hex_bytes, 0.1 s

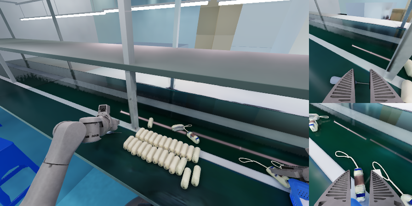R 577 555 342, -12 78 61, 98 -1 20, 55. L -253 492 609, -8 58 81, 100 0 10, 43. Base. Camera 603, 0 50 86, 100 0 0

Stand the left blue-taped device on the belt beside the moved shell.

7D97FB85080D7C18048BC800800800800800800A2E800800800
